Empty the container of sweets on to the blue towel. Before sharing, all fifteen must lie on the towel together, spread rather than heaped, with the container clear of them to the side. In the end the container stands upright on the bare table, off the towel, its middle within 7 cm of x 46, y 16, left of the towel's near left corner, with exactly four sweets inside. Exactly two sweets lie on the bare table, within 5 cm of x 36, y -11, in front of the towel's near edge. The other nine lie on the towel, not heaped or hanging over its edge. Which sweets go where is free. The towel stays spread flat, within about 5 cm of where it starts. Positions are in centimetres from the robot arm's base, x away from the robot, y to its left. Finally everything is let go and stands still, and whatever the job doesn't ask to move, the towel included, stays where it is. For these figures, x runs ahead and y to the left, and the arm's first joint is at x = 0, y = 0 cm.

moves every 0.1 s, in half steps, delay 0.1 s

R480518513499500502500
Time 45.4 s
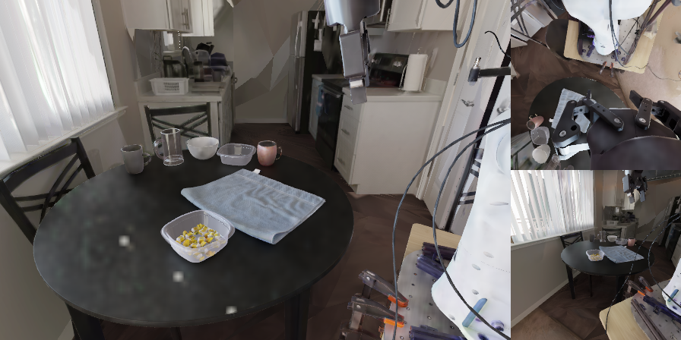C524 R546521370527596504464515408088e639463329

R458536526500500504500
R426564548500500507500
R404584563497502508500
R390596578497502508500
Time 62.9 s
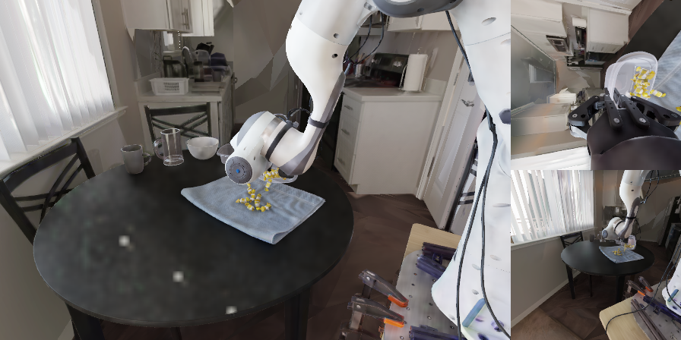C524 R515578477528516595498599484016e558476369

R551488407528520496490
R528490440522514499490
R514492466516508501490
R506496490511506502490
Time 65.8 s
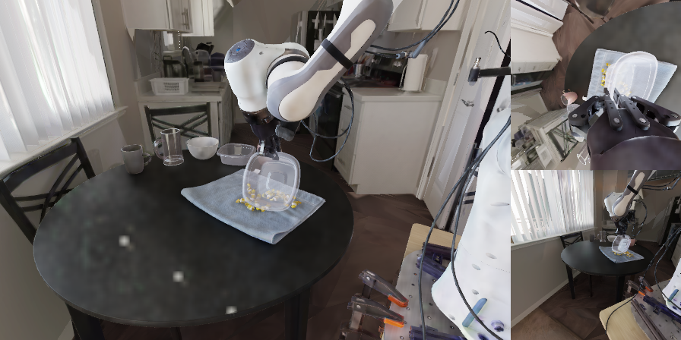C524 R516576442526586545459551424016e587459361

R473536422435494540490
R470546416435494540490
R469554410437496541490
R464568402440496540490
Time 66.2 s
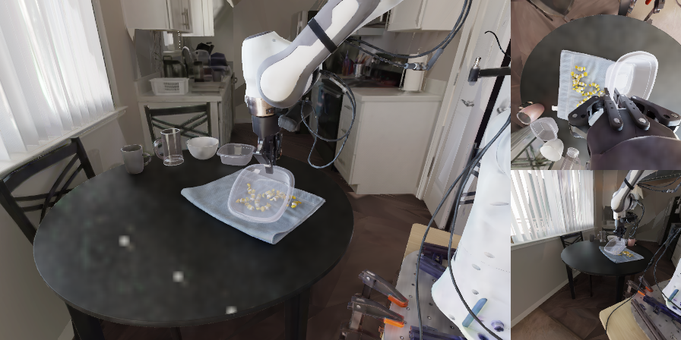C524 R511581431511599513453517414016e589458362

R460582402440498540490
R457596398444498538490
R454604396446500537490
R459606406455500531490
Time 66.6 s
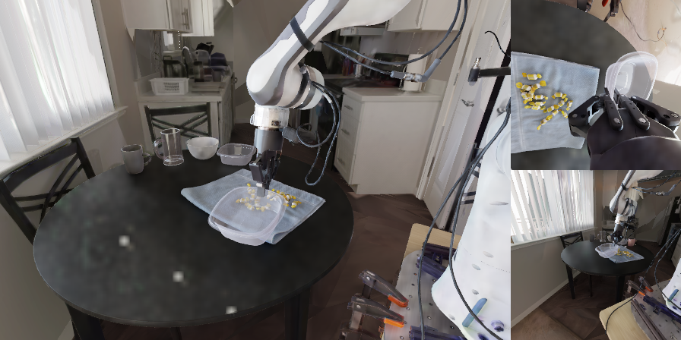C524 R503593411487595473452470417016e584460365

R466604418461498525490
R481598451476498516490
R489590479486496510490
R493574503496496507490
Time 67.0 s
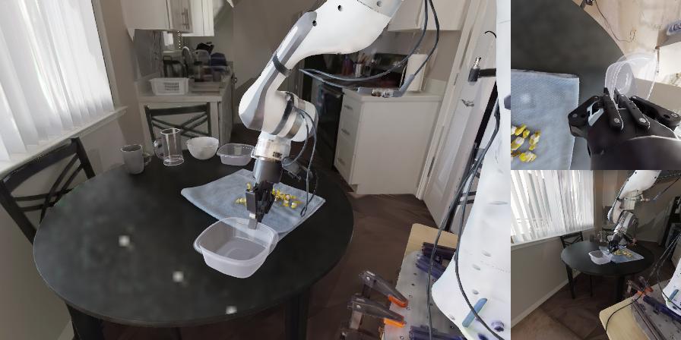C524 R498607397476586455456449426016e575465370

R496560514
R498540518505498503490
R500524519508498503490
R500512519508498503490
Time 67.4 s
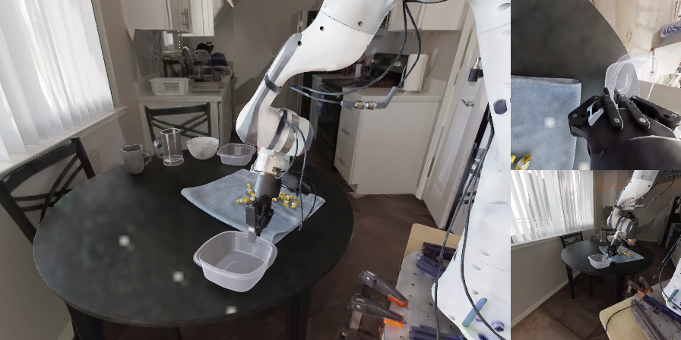C524 R498616395475583451458445428016e568470375

R502506520508500503490
R503506518508500503523
R506506518508500503523
R506506513506498501523
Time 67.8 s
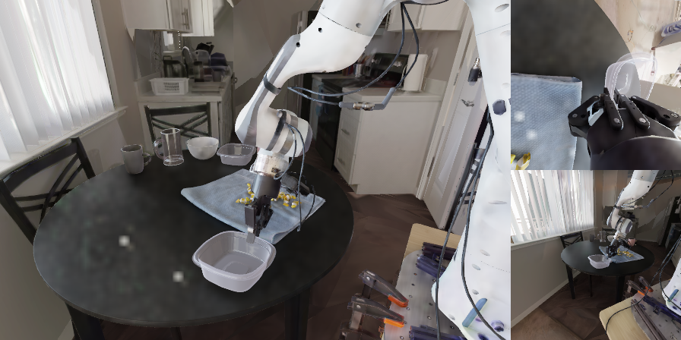C524 R497617396474584452458446427020e568471375

R506506509504498500515
R507504504503500499505
R507504500
R506502499
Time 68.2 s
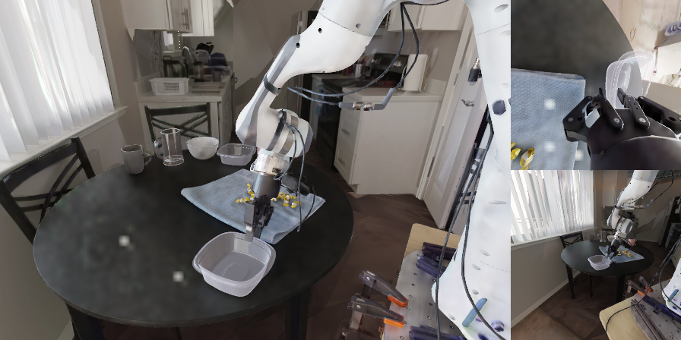C524 R497617398474585454459447426039e568471375

R504500498
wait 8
R509474512
R515450526
R525416551505500496500
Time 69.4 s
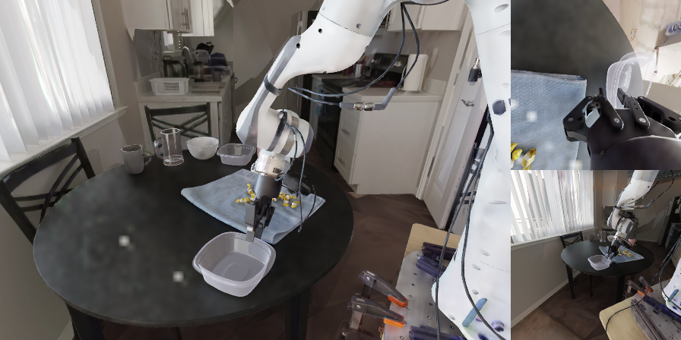C524 R498617398474585454458447426039e569470375

R533388568507500493500
R525384593513504487500
R513392612518506483500
R495414629523506479500
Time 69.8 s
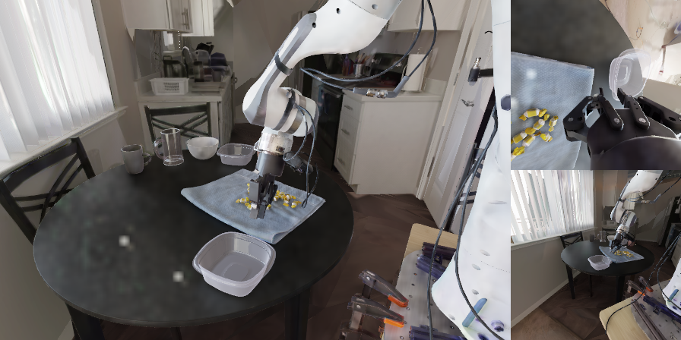C524 R500604411475589461457454422039e575466373

R485436639524508477500
R477452648525508475500
R473462653524508473500
R470468658525508471500
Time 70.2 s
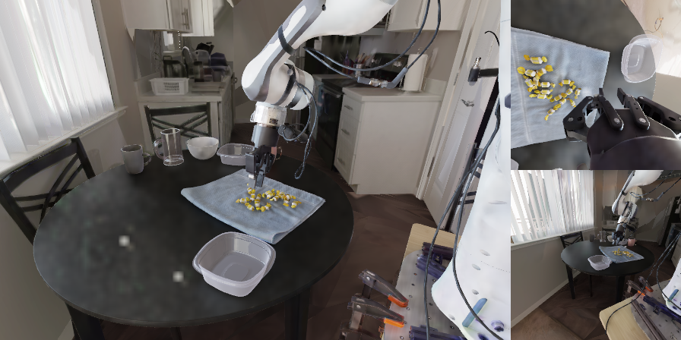C524 R499592431481595476452469418039e577465373

R468472661525508471500
R469476657525508471500
R471478654525508471500
R476484631521508473500
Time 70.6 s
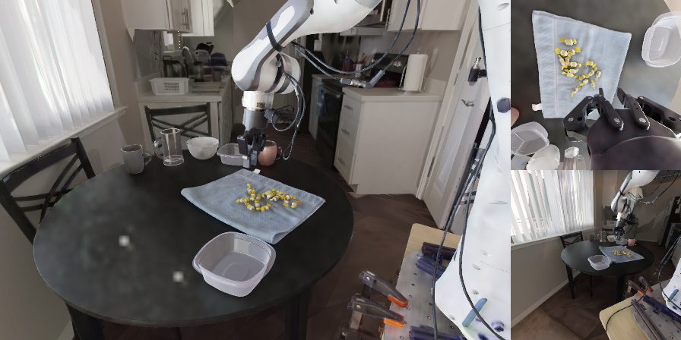C524 R495585453489599490447486416039e572469377

R479488609518508478500
R487498574512506481500
R496504545505504484500
R501506524501504487500
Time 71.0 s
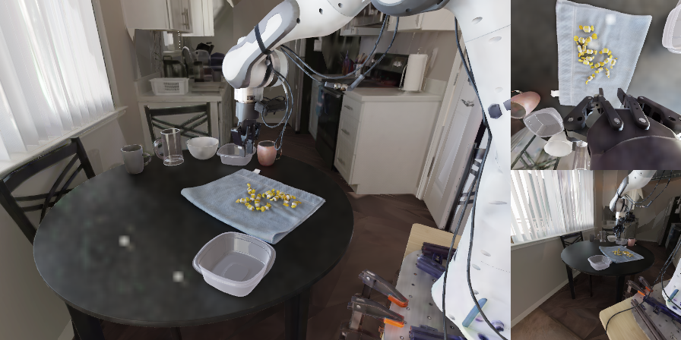C524 R492583467495600500445497416039e566474381

R505506515500504488500
R507504511500504488500
R508504510500504488500
R505504510501504491500
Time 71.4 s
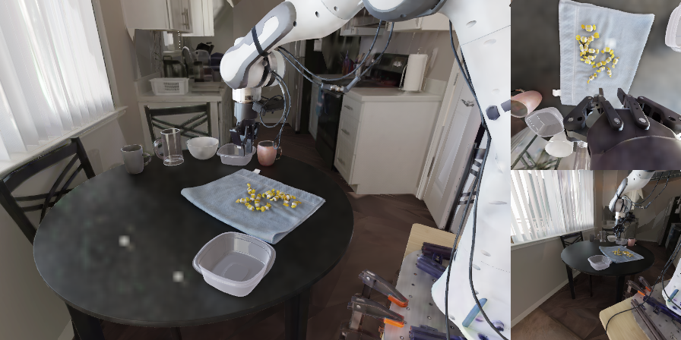C524 R491583468496600500445498416039e565476382

R502504508
R501504506
hold
hold
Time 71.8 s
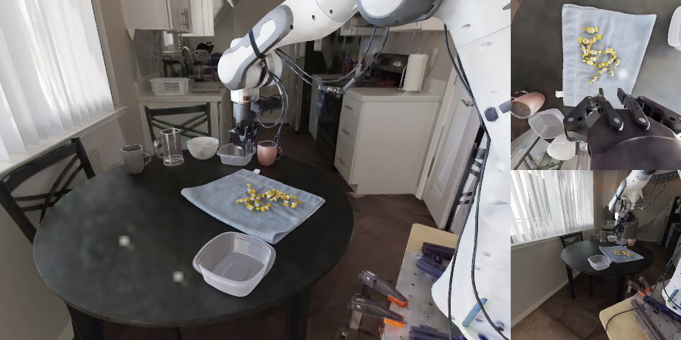C524 R492584470500600500444500417039e563477382

hold
hold
R500498496
R500498496
R500498496
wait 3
R505518508499520502500
R506538518499538502500
R508560529499554502500
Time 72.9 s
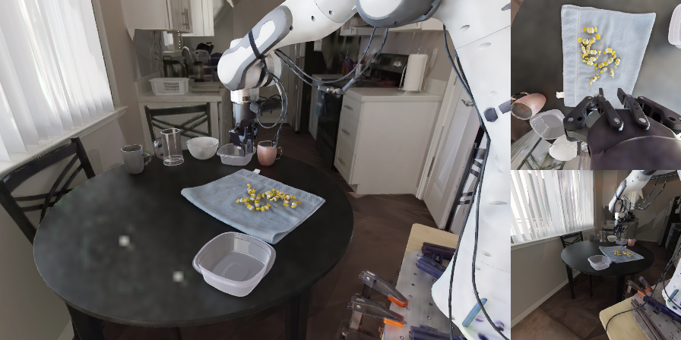C524 R492584470501600500442501418039e563478382

R507576535501564503500
R500586542502568504500
R495586546502570504500
R492584547502570504500
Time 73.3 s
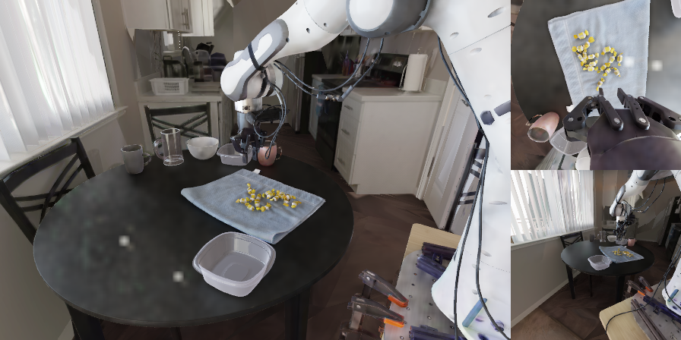C524 R496593473502600499418501442039e560481385

R490582550504570505500
R488578549504566505500
R488574549504564505500
R487554539504544505500
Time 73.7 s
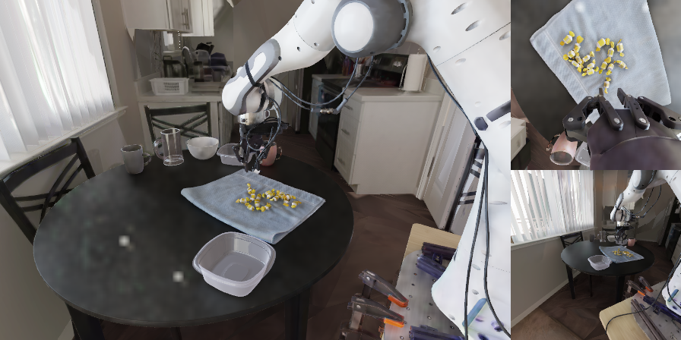C524 R497602477502600499405502469039e557487388

R485534531504526505500
R484518523504512505500
R485510517504506505500
R486508515501504506500
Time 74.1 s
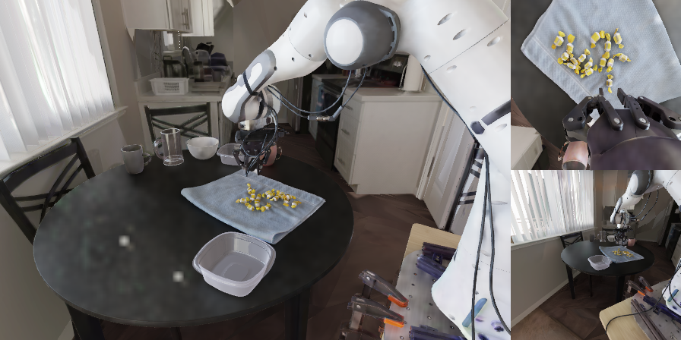C524 R497608480502600499401502486039e554492390

R487510513501504506500
R491510511
R495510509
R497506505
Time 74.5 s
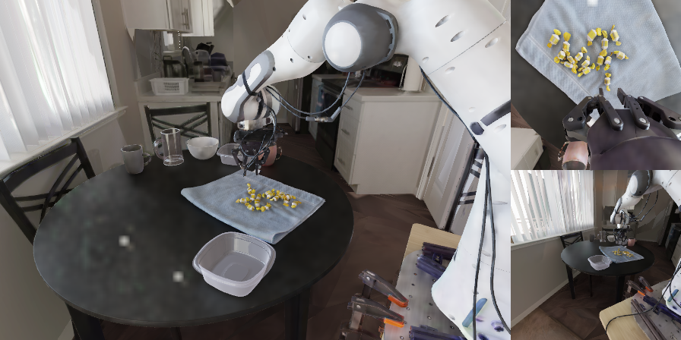C524 R495608482501600500401501488039e554492390

hold
hold
hold
hold
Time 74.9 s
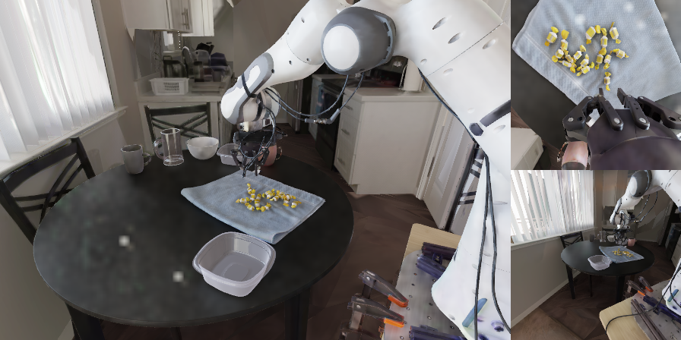C524 R495609482500600500401500489039e553494390

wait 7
R500524488
R497550482
R498572480
R500586486
R500578493
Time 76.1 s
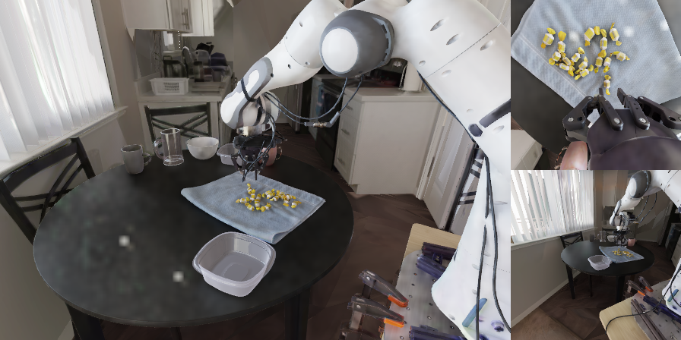C524 R494614480500600499401500489039e552495391

R501564498
R501540503
R498522503
R495510504
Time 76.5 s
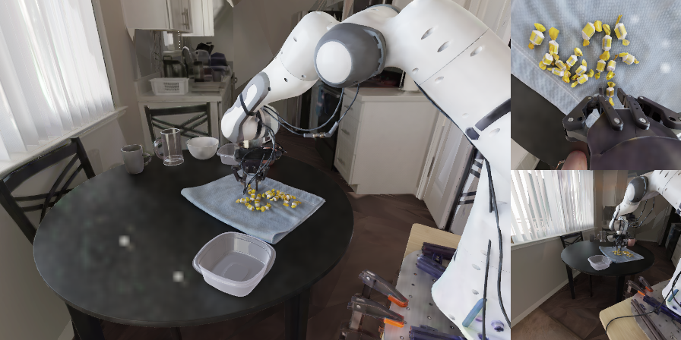C524 R495624479501600499401501489039e550499392

R495504504
R495504504
R496504502
R494504501502496501461
R496504502502496501461
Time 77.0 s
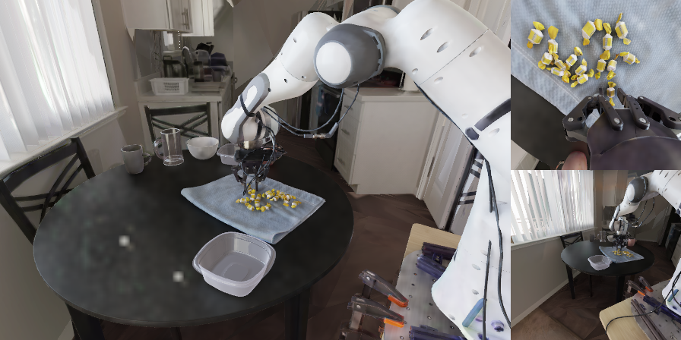C524 R495624480500600500401500489037e550499392

R497504501500498500464
R499504502500500500474
R501504503500500500484
R501502503500500500485
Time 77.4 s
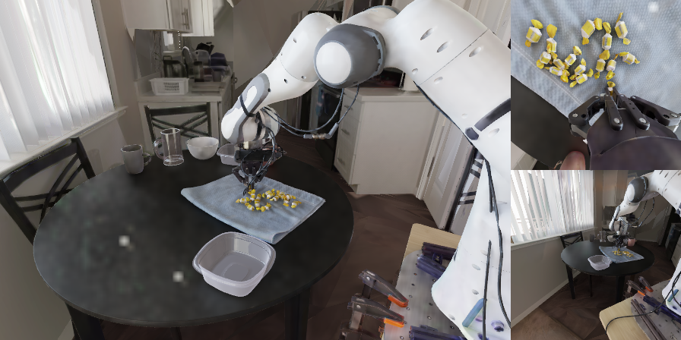C524 R495624480500600500401500488014e550500392

R501502503500500500485
R499502502500500500485
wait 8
R501474498
R501448498
R519418481
R540392461
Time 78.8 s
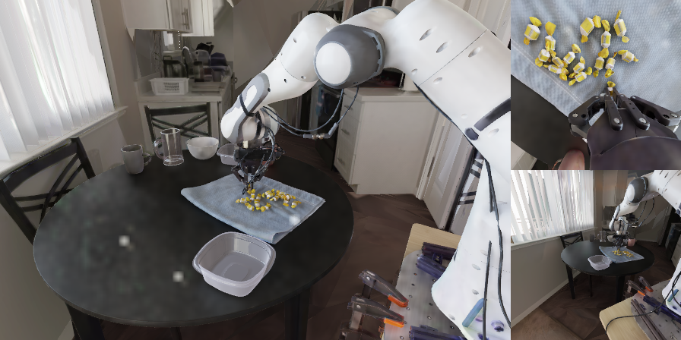C524 R493623481499600501401499488014e551499392

R583404422
R618428385497500493490
R642456358497498493490
R651476347
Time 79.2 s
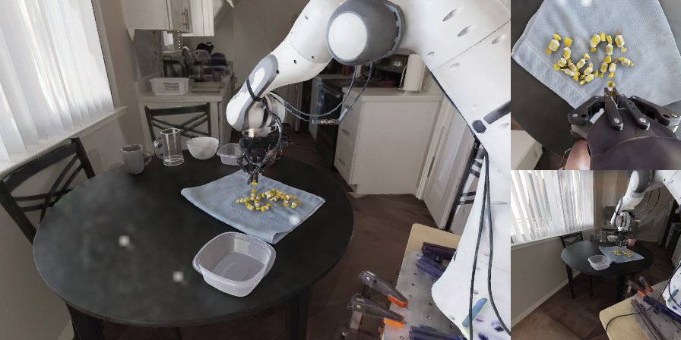C524 R500613476499600501401499489014e556488387

R655484342
R655484342
R652482342
R647480342
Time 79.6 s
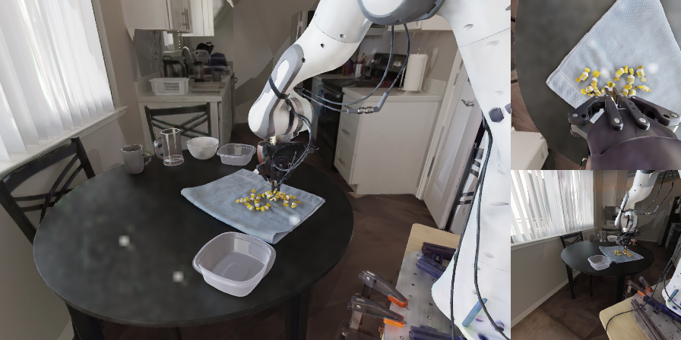C524 R519613459501600501401501489014e565475379

R645480343
R640482342
R633492347
R623502350
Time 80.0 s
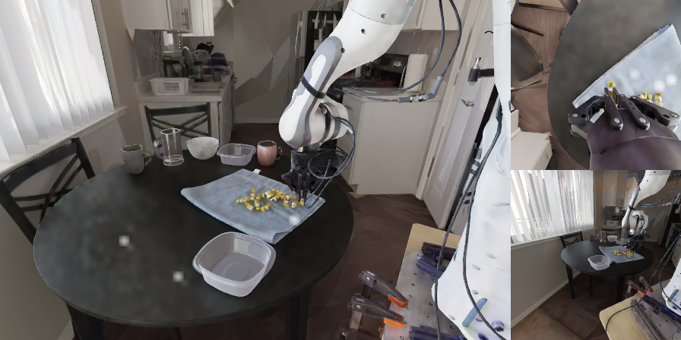C524 R537614444502600501401502487014e575466372

R594526375499502506490
R565548399499502506490
R536556431
R521556459
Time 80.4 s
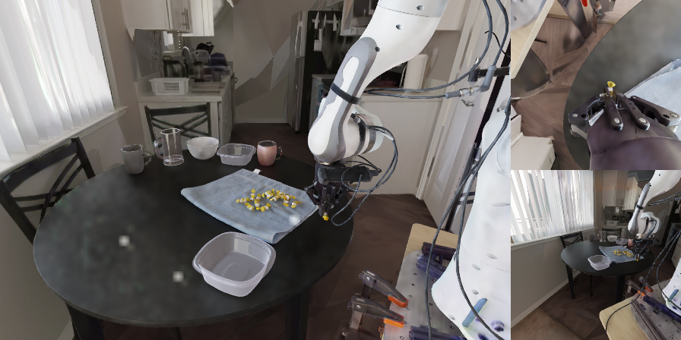C524 R552618428500600501401500488014e584461369

R515542479
R515528488
R511514493
R506504494
